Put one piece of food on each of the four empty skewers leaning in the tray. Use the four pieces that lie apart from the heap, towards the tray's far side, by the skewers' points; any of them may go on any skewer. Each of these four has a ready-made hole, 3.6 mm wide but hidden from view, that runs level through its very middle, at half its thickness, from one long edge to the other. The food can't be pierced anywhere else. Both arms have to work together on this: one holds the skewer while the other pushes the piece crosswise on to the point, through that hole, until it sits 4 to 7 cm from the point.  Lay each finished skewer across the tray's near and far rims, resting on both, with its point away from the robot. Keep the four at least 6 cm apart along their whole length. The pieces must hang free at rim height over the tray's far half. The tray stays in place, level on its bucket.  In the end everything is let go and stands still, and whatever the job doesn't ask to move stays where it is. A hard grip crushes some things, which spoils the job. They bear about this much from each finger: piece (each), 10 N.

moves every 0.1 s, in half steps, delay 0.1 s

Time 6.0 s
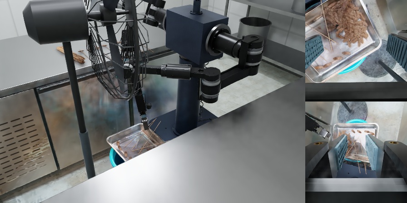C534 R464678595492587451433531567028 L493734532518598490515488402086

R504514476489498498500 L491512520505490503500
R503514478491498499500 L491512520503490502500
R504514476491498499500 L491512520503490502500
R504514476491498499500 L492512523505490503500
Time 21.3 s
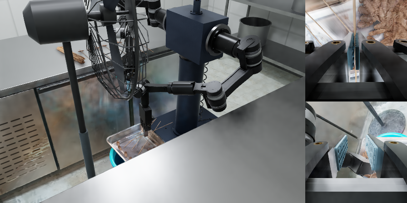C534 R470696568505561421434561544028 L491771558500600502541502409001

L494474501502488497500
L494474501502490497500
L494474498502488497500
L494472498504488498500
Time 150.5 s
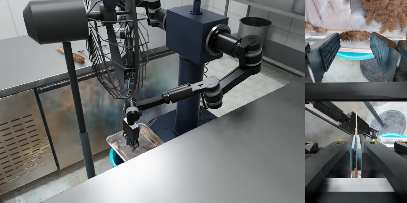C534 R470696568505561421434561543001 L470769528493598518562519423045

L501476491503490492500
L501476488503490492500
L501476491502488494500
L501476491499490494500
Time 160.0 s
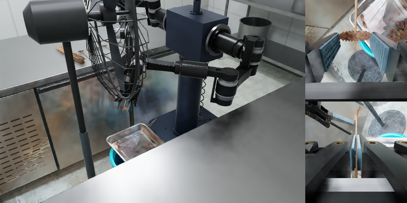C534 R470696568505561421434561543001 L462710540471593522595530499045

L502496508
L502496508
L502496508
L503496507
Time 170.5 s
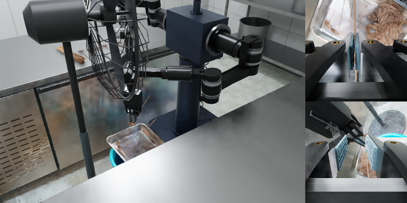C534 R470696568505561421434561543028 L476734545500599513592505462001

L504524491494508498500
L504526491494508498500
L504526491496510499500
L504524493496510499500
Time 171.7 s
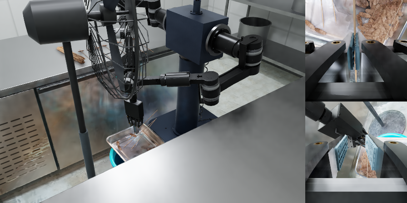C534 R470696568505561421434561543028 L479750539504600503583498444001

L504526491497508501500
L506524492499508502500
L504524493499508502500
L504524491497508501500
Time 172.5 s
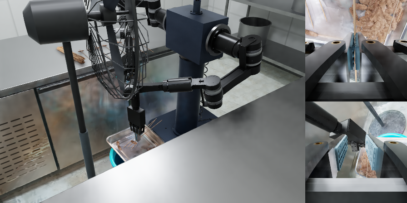C534 R470696568505561421434561543028 L481760535502600498576498435001

L504524491496508499500
L504526491496508499500
L504526491497508501500
L504524491497506501500
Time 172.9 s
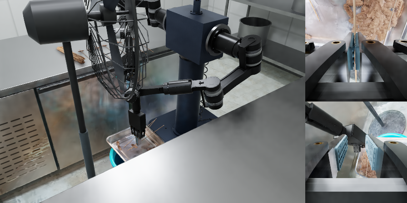C534 R470696568505561421434561543028 L482766533501600495571496430001

L504524491496506499500
L504524491496508499500
L504524493496508499500
L506526492496508499500
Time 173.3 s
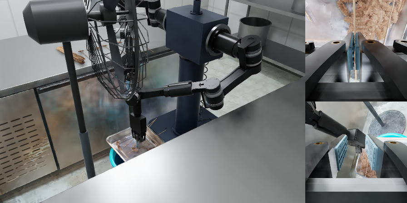C534 R470696568505561421434561543028 L483772530501600492567493426001

L503526492496508499500
L503524492497506501500
L501514498
L501512498497502501500
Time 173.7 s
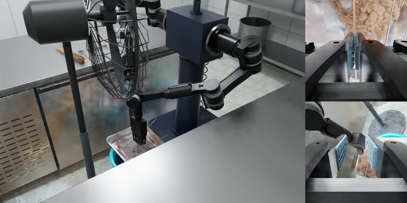C534 R470696568505561421434561543028 L483777529501599490563491423001

L502518497
L502516497498502499500
L501514498
L500514500
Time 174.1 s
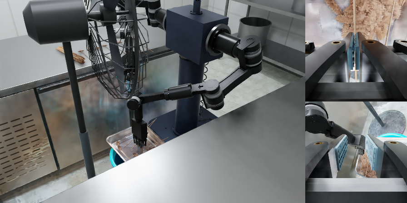C534 R470696568505561421434561543028 L484780528501599488563490423001

L500514500500502500500
L500512500
L500510500
L500510500
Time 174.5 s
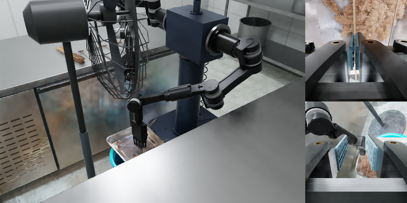C534 R470696568505561421434561543028 L484782528501599488562490422001

L500510500
L500508500
L500508500
L500506500
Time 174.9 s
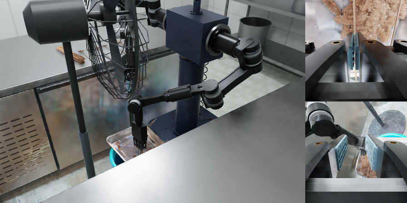C534 R470696568505561421434561543028 L484785528501599488562490422001

L500504500
L500506500
L500506500
L500504500
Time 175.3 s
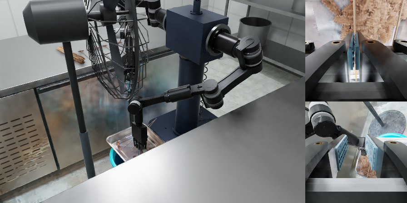C534 R470696568505561421434561543028 L484786528501599488562490422001

L500504500
L500504500
L500504500
L500506500
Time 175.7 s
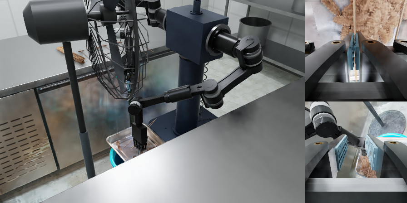C534 R470696568505561421434561543028 L484787528501599488562490422001

L500506500
L500504500
L500504500
L500504500
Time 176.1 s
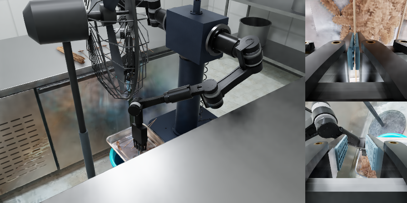C534 R470696568505561421434561543028 L484788528501599488562490422001

L500504500
hold
hold
hold
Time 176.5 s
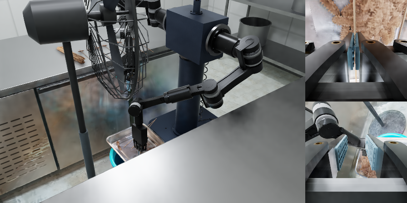C534 R470696568505561421434561543028 L484788528501599488562490422001

hold
L500500500500500500529
L500500500500500500529
L500500500500500500523
L500500500500500500506
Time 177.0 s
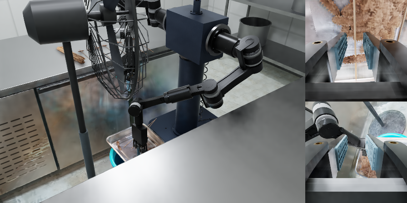C534 R470696568505561421434561543028 L484788528501599488562490422026

hold
hold
hold
L500488500
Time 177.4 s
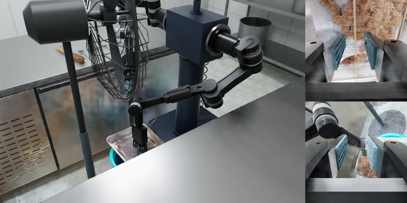C534 R470696568505561421434561543028 L484788528501599488562490422029

L499476502
L498478506
L500482507
L499486512502496501500
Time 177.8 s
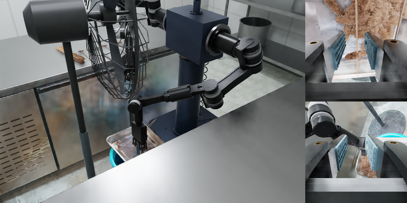C534 R470696568505561421434561543028 L483785529500599488561490422029

L498488513
L498492518503496502500
L499494523503494502500
L499496523504494501500
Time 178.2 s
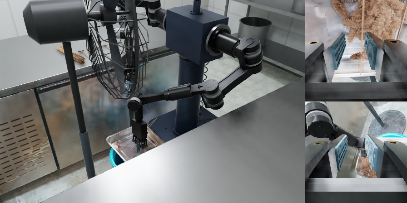C534 R470696568505561421434561543028 L483782532500599490564492424029

L499500526506494502500
L498500528505494503500
L498500528505494503500
L498500528506494502500
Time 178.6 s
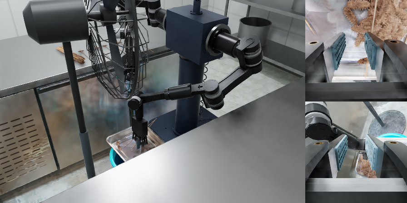C534 R470696568505561421434561543028 L483782538499600493568496427029

L499500526506494502500
L498500528505494503500
L499500526505494503500
L499500526507494504500
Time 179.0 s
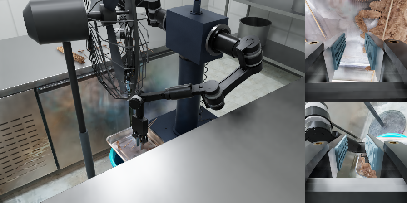C534 R470696568505561421434561543028 L482782544497600497571500430029

L498500528507494504500
L498500525505492503500
L499500526507492504500
L499500526507494504500
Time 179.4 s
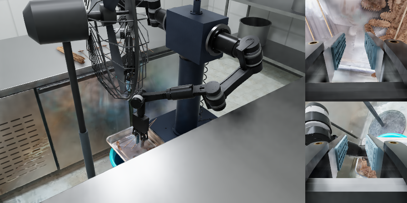C534 R470696568505561421434561543028 L482782550494600502575506434029

L498500528505494503500
L498500528505494503500
L499500526507494504500
L499500526505494503500
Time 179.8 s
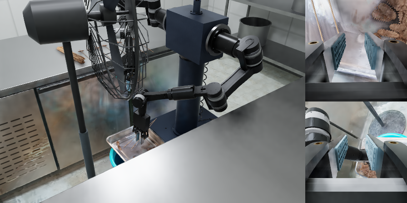C534 R470696568505561421434561543028 L482782556490599506577511438029

L499500526505494503500
L498500525505494503500
L498500528503494502500
L499500526503494502500
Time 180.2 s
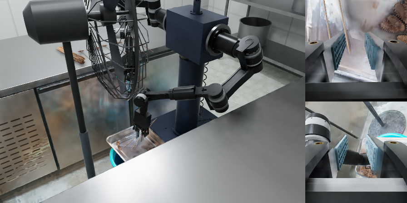C534 R470696568505561421434561543028 L481782561488599509580515442029

L499500526503494502500
L500500514
L500500514501496503500
L498500521501494503500
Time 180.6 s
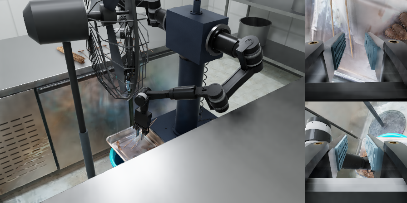C534 R470696568505561421434561543028 L481782566486598510582517446029

L499500516
L500502514502498501500
L499502516502496501500
L498502513
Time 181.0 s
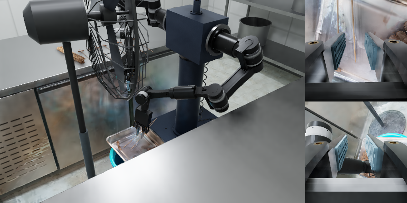C534 R470696568505561421434561543028 L481782569484598510583519448029

L499504512501498503500
L500508510
L500506510500498500500
L500504507
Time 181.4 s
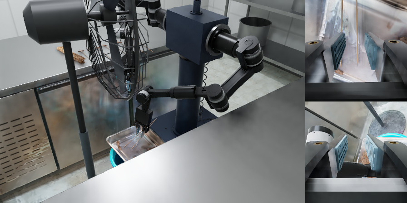C534 R470696568505561421434561543028 L481783572483598510584520449029

L500504507
L498506506500498500500
L498506506
L499506504502498501500
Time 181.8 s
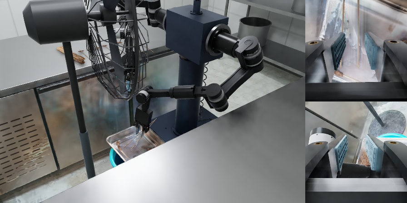C534 R470696568505561421434561543028 L481784573483598510584520450029

L499504504
L501502503
L502504501
L500504500
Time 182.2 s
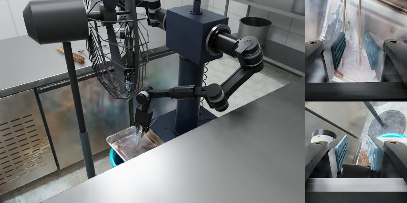C534 R470696568505561421434561543028 L481785574482598511585521451029

L500504500
L500506500
L500506500
L500504500
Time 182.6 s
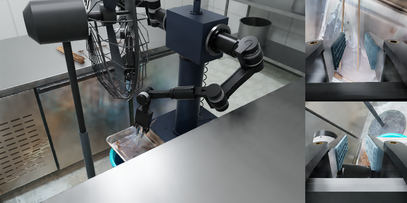C534 R470696568505561421434561543028 L481786574482598511585521451029

L500504500
L500504500
L500504500
L500504500
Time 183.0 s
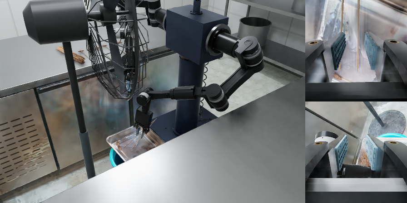C534 R470696568505561421434561543028 L481787574482598511585521451029

L500506500
hold
hold
hold
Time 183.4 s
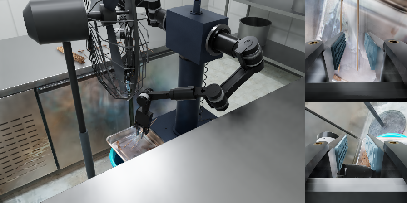C534 R470696568505561421434561543028 L481788574482598511585521451029

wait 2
L500506500499500502493
L500512500499500502493
L499512502500500500490
L499510502
L499508502
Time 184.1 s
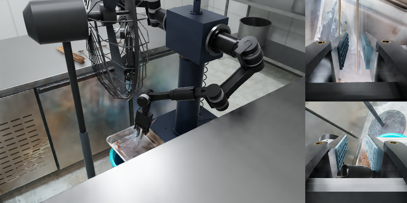C534 R470696568505561421434561543028 L480790574482598510585521451018

L500508500
L500508500
L502508501
L500506500
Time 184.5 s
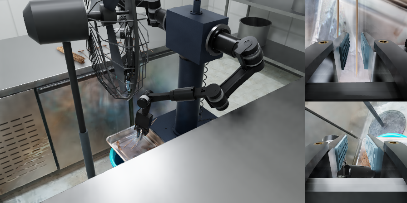C534 R470696568505561421434561543028 L480792574482598510585521451017

L500506500
L499504502
L500504500
L500504500
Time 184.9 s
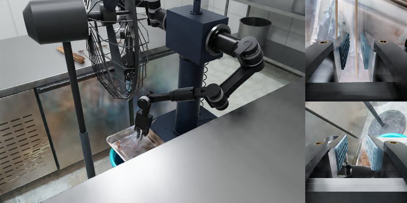C534 R470696568505561421434561543028 L480793574482598510585521451017

L500506500
L501506503
L501504503
L500504500
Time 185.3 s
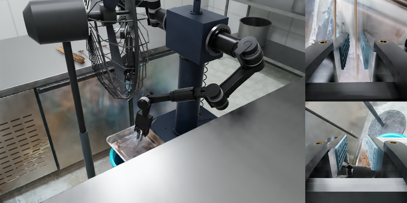C534 R470696568505561421434561543028 L480794574482598510585521451017

L500504500
L500504500500502500500
L500506500
L500506500
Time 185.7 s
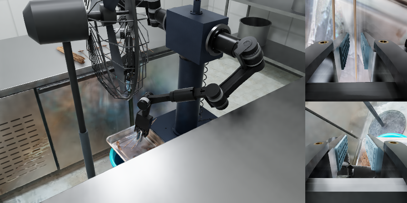C534 R470696568505561421434561543028 L480795574482598510584521450017

hold
hold
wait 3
L500500500500500500495
L500500500500500500495
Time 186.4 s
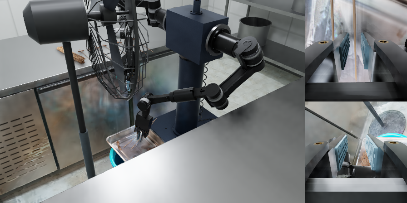C534 R470696568505561421434561543028 L480796574482598510584521450016

L500500500500500500493
L500500500500500500495
L500500500500500500495
hold
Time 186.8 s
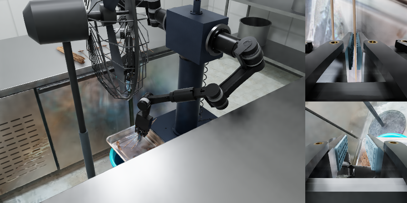C534 R470696568505561421434561543028 L480796574482598510584521450002

hold
hold
hold
L500488500
L500476500
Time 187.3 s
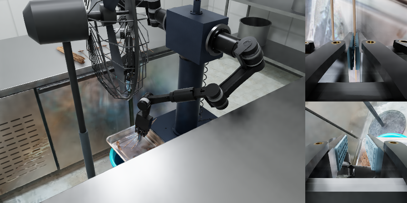C534 R470696568505561421434561543028 L480795575482598510584521450001

L499472497
L499474497
L499474497
L499474497
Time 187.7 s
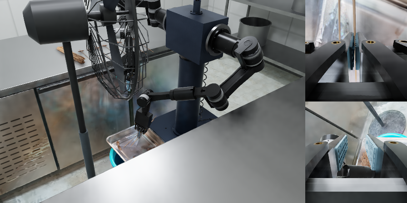C534 R470696568505561421434561543028 L480790575481598511584522450001

L498474496500496500500
L497472493502494501500
L497474493
L497476491501496498500
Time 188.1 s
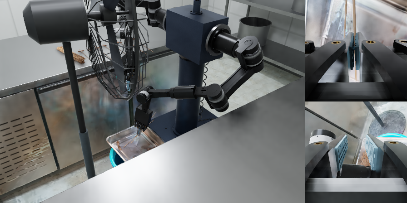C534 R470696568505561421434561543028 L479784574481597511585522452001

L497474491501494498500
L497474491503494499500
L498476489504494498500
L499476487503494495500
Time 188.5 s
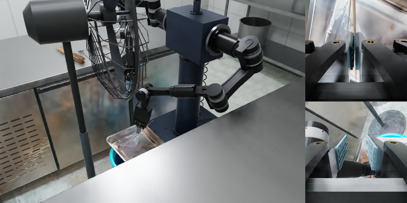C534 R470696568505561421434561543028 L479778572481597512587522456001

L499476487503494495500
L499474487504494493500
L502474487503496492500
L501476488503496492500
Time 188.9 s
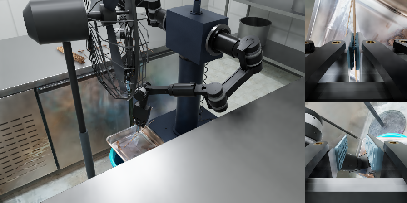C534 R470696568505561421434561543028 L479773570485598514590519460001

L501476488506496492500
L501476488506496492500
L503476488504496491500
L502476487504496491500
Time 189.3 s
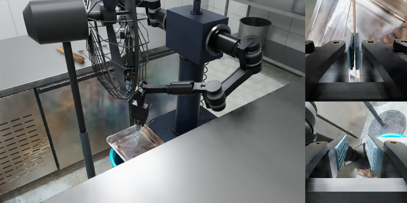C534 R470696568505561421434561543028 L479768567491598517592515464001

L502474487505496489500
L503474488505496489500
L502476489504494491500
L502476489504496491500
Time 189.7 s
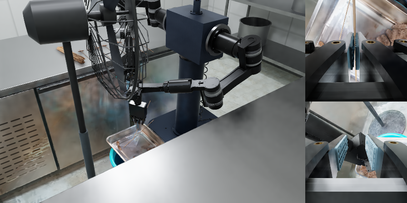C534 R470696568505561421434561543028 L480762564498598520594508467001

L502476489505496489500
L502476489505496489500
L503476488504496491500
L504474491504496491500
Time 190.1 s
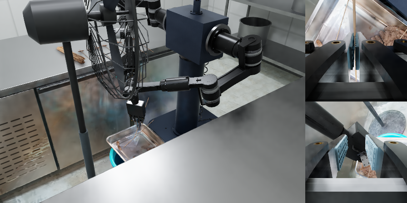C534 R470696568505561421434561543028 L481757562505597524595502470001

L502474489504496491500
L502474489504496491500
L502476489504496491500
L502474489506496492500
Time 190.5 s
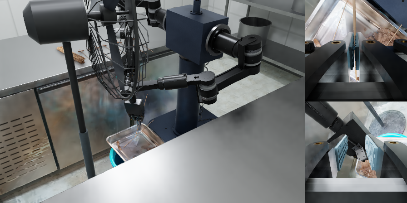C534 R470696568505561421434561543028 L482752560512596527596496473001

L503474492504496493500
L503474492503496492500
L501474491503496492500
L501474491502496494500
